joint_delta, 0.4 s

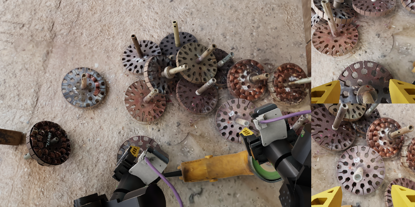R joints -7 59 45 -32 -14 -33, 301 -246 186, 70 16 -69, 43 -87 24, 50. L joints -66 66 40 -26 -35 -19, 204 25 147, 73 -23 -65, -47 -86 -22, 49. Camera 145 -5 788, 30 3 -95, 9 -100 0

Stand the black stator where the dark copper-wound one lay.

L499514486445514485501
